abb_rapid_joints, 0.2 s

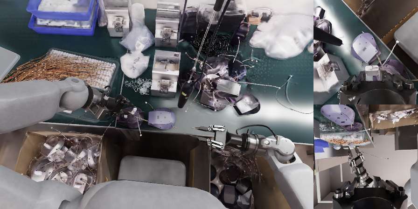R joints -130 14 77 117 -108 -16 65, 282 -153 210, 12 99 -5, -99 12 3, 29. L joints 87 57 -37 -124 -43 -20 16, 375 104 116, 14 -53 -83, -74 50 -45, 30. Camera 131 -29 890, 34 3 -94, 10 -99 0
T_ROB_R: MoveAbsJ [-130.4,14.5,77.5,117.1,-107.6,-16.4,65.4], vmax, fine, tool0;
T_ROB_R: g_MoveTo 28.6;
T_ROB_L: MoveAbsJ [87.2,56.6,-36.9,-123.6,-43.5,-20.4,15.9], vmax, fine, tool0;
T_ROB_L: g_MoveTo 29.8;

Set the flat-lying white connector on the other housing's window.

T_ROB_R: g_MoveTo 29.8;
T_ROB_L: MoveAbsJ [91.6,57.6,-40.2,-122.2,-54.3,-18.5,17.8], vmax, fine, tool0;
T_ROB_L: g_MoveTo 26.2;
